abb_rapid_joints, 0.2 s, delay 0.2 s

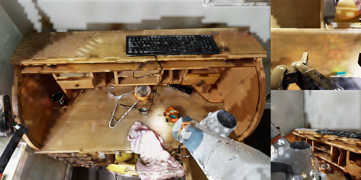R joints -41 17 9 -133 2 155 -39, 461 -282 282, 9 0 -100, -7 100 0, 89. Camera 221 21 1082, 57 1 -82, 3 -100 0
MoveAbsJ [-40.9,17.1,8.6,-133.1,1.8,155.2,-39.1], vmax, fine, tool0;
g_MoveTo 89.0;

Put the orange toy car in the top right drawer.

MoveAbsJ [-36.7,20.6,8.2,-125.9,-0.7,150.3,-35.0], vmax, fine, tool0;
